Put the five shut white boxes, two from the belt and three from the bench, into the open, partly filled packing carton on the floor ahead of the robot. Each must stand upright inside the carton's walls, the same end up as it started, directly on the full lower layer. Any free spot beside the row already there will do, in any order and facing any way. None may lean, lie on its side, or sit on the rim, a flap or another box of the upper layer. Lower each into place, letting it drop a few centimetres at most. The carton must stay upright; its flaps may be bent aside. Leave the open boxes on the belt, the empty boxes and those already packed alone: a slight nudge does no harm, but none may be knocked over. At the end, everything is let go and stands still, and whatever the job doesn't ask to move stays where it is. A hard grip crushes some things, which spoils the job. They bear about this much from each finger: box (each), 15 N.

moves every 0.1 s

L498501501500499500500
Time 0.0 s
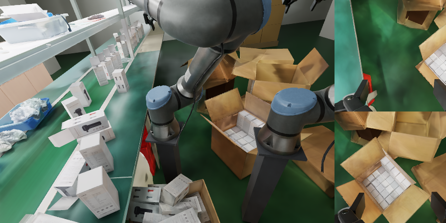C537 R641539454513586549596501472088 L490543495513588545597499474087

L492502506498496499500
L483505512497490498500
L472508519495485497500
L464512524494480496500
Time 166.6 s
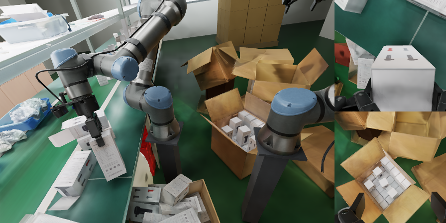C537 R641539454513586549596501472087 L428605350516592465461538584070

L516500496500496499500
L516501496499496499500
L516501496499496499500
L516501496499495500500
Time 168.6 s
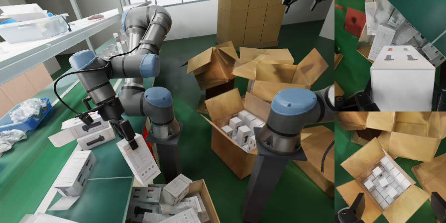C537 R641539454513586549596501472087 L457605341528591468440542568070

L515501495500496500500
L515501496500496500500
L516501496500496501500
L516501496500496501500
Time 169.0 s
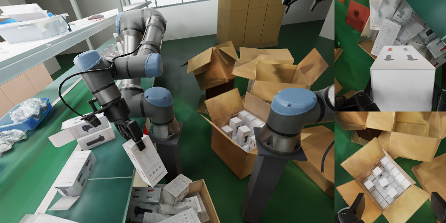C537 R641539454513586549596501472087 L463605340529591470437542565070

L515501495500496500500
L515501496500496500500
L516501496500496500500
L516501496500496500500
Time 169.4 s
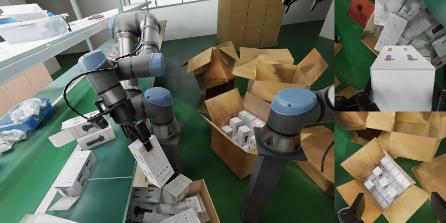C537 R641539454513586549596501472087 L469605338531591471433542561070

L515502496500497500500
L515502497500497500500
L516501497500497500500
L516501497500496500500
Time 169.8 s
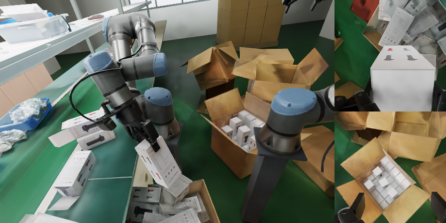C537 R641539454513586549596501472087 L475605337532591472431542558070

L516501496500497500500
L515501496500497500500
L515501496500497500500
L515501497500496500500
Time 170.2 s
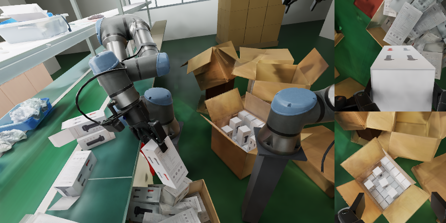C537 R641539454513586549596501472087 L480605335534590474428543555070

L516502497500497501500
L516501498500498500500
L516501498500498500500
L516501498500498500500
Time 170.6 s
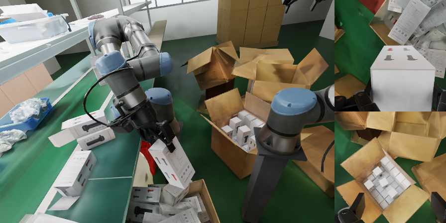C537 R641539454513586549596501472087 L486605335534591475427543553070

L516501497500497501500
L516501497
L515501497500497500500
L516500497
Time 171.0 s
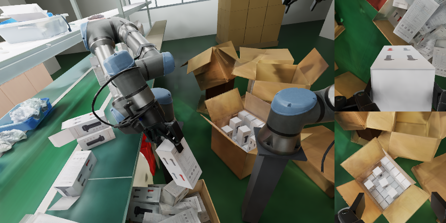C537 R641539454513586549596501472087 L492605334535591476425542550070

L516501498
L516500499500499500500
L516501500
L516500500500498500500
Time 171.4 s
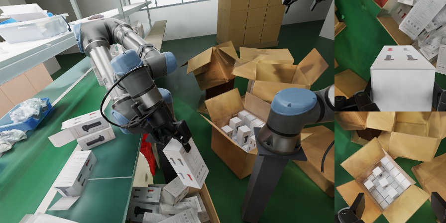C537 R641539454513586549596501472087 L498605333535591477424542549070

L516500499
L516500499
L516500498500499500500
L516500499
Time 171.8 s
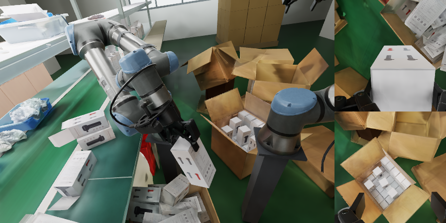C537 R641539454513586549596501472087 L504605333536591478423542548070

L516501500
L517499501
L516500501
L516500501
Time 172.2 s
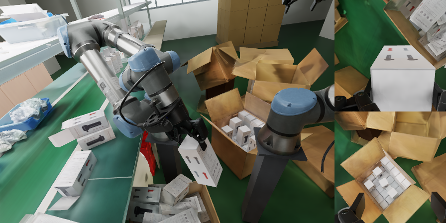C537 R641539454513586549596501472087 L510605333536591478423542548070

L516500501
L516500501
L516500501
L516500501500499500500
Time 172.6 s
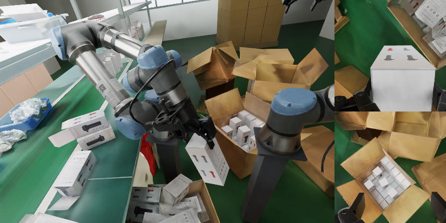C537 R641539454513586549596501472087 L516605334536591478423542547070

L516500502
L515500503500500500500
L516500505
L516500505500502500500
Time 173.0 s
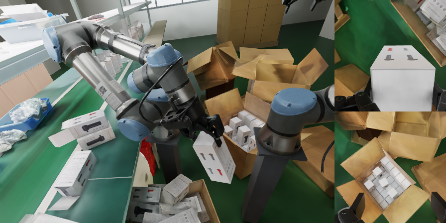C537 R641539454513586549596501472087 L522605335536591478423542547070

L515500505
L515500505500502500500
L515500505
L515500504500502500500
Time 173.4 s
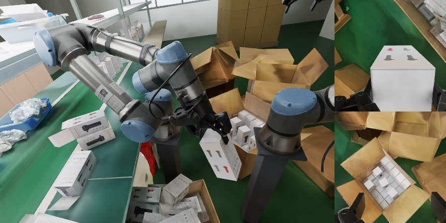C537 R641539454513586549596501472087 L527605337536591477424542549070

L514500506
L514500508500503500500
L513500510500503500500
L512501510499503500500
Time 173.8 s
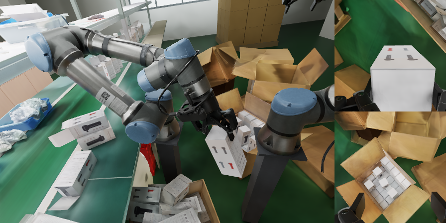C537 R641539454513586549596501472087 L532605340535591476425542551070

L512502510499503500500
L512502510500503500500
L512501509500503500500
L512501509500503501500
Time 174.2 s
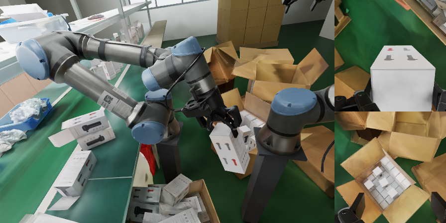C537 R641539454513586549596501472087 L537605344534591475427542554070

L510501511500503500500
L508501513500504500500
L507502514500503500500
L507502514500504500500
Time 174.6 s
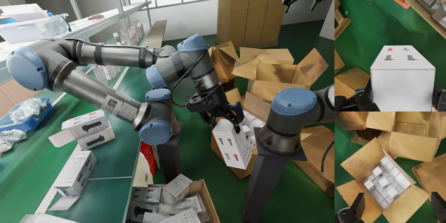C537 R641539454513586549596501472087 L540606349533591474429542557070

L507502514500504500500
L507502514499504500500
L507503514499503500500
L507502513500503500500
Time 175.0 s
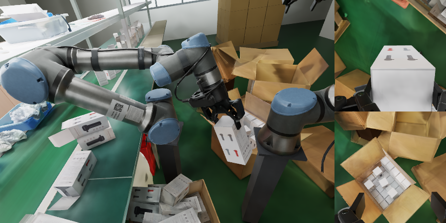C537 R641539454513586549596501472087 L543606354531591472432542560070

L505502514500503500500
L503503514500504500500
L503503515500504500500
L503503515500504500500
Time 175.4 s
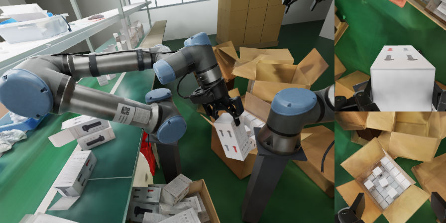C537 R641539454513586549596501472087 L544607359530591471435542563070

L503503515500503500500
L503502515499503499500
L503503515500503500500
L504502515500503500500
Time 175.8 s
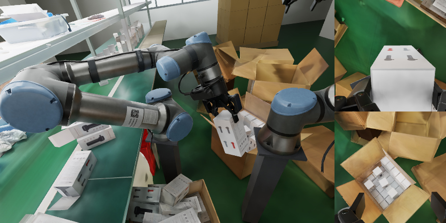C537 R641539454513586549596501472087 L545609365529591470437542566070

L503503515500503500500
L502504515499503500500
L502504515499504499500
L502504515500504500500
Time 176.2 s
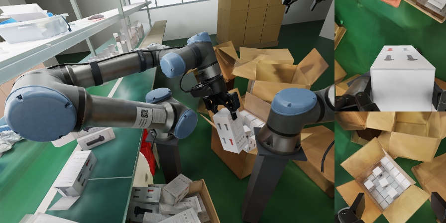C537 R641539454513586549596501472087 L546610371527591468440542568070

L503503515500503500500
L502504515500503500500
L502504515
L502504515500503499500
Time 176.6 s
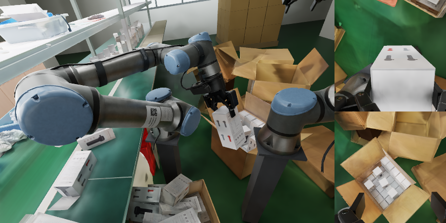C537 R641539454513586549596501472087 L546611376526591468443542570070

L502505515500503500500
L503506515500503500500
L502506515500503500500
L503505515
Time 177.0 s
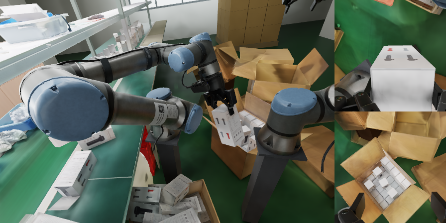C537 R641539454513586549596501472087 L547613382525591467445542573070

L502506515499503500500
L502506515
L502506515500503500500
L502506514
